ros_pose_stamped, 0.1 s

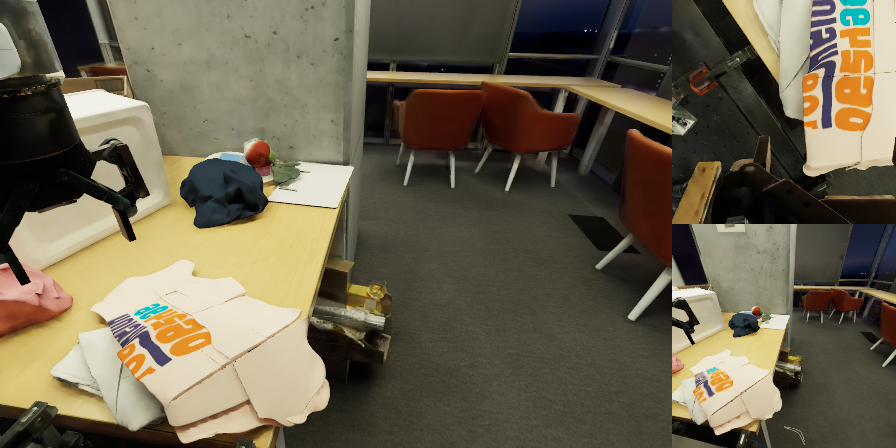R 415 59 239, 0 0 -100, 87 -49 0, 87. Camera 199 -248 447, 83 17 -52, 21 -98 1
pose: {position: {x: 0.4148, y: 0.0594, z: 0.2390}, orientation: {x: 0.863, y: 0.506, z: 0.000, w: 0.001}}
gripper: {position: 0.0870}

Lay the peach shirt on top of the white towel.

finished: true
